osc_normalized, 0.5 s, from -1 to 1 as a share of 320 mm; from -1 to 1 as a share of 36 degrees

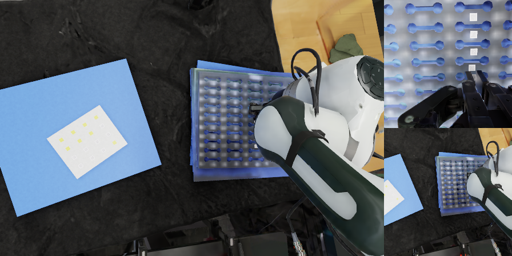R 558 -110 63, -1 -1 -100, -5 100 -1, 6. Camera 448 238 720, 10 -25 -96, 5 -96 26

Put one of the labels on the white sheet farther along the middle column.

[-0.001, 0.001, -0.002, -0.003, -0.002, 0.001, 0.99]
